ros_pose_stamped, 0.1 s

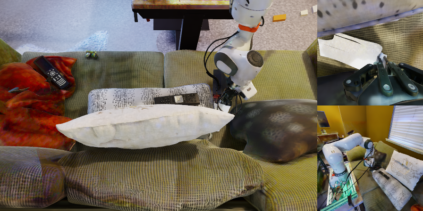R 468 142 12, -1 -8 -100, -99 15 0, 9. Camera 982 -187 982, -45 0 -89, 0 100 0
pose: {position: {x: 0.4682, y: 0.1418, z: 0.0118}, orientation: {x: 0.652, y: -0.757, z: 0.026, w: 0.030}}
gripper: {position: 0.0088}

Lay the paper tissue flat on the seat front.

pose: {position: {x: 0.4657, y: 0.1375, z: 0.0097}, orientation: {x: 0.655, y: -0.754, z: 0.027, w: 0.031}}
gripper: {position: 0.0003}
